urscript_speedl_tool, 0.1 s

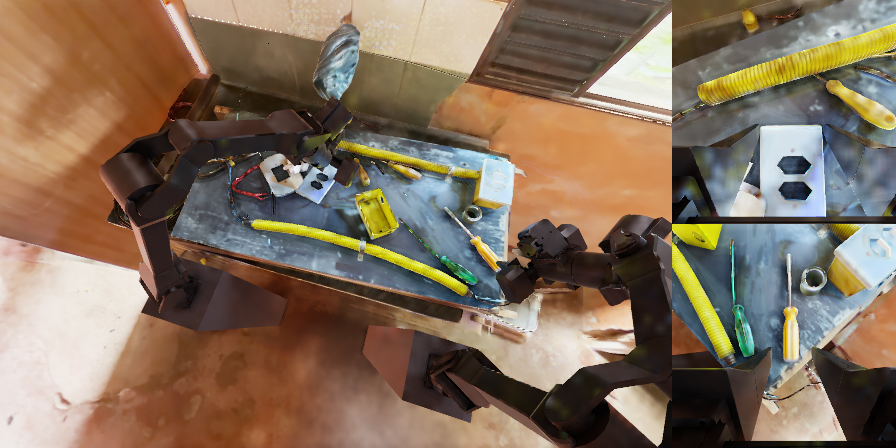R 369 572 126, -22 92 33, 83 0 55, 46. L -21 627 391, 22 92 33, 84 0 -55, 70. Camera 645, 0 94 34, 100 0 0

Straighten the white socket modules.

speedl(in_tool([0.000, 0.000, 0.000, 0.00, 0.00, 0.00]), a=5) # right
rq_move(119) # right
speedl(in_tool([0.003, -0.005, -0.016, 0.33, -0.02, 0.13]), a=5) # left
rq_move(168) # left
